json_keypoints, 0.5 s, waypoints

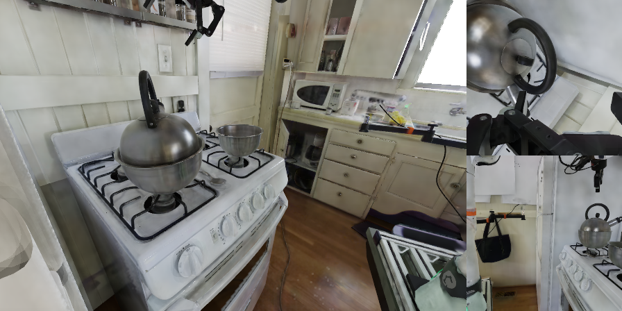R 701 18 396, 53 33 -78, 65 43 63, 87. Camera 401 392 331, 32 -84 -43, -93 -37 4
{"arm": {"points": [637.0, -22.0, 489.2, 665.7, -5.3, 362.1, 735.4, 41.2, 429.3]}}

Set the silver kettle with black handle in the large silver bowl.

{"arm": {"points": [635.7, -20.8, 489.0, 664.3, -4.0, 361.8, 733.9, 42.4, 428.7]}}
